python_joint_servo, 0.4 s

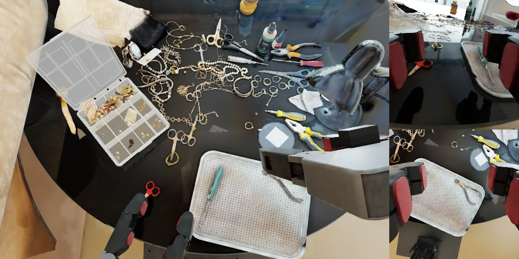R joints 58 90 -12 -96 -50 -74 -103, 363 -127 246, 30 6 -95, 17 -98 -1, 106. L joints -25 -60 152 -116 140 54 -120, 262 146 81, 89 -40 -22, -38 -92 14, 106. Camera 253 93 753, 30 -3 -95, -2 -100 3
right.servo_j([1.004, 1.570, -0.202, -1.675, -0.872, -1.288, -1.795])
right.gripper.move(0.106)
left.servo_j([-0.444, -1.040, 2.660, -2.025, 2.443, 0.949, -2.089])
left.gripper.move(0.106)

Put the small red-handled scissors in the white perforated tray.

left.servo_j([-0.459, -0.924, 2.578, -1.994, 2.483, 0.998, -2.238])
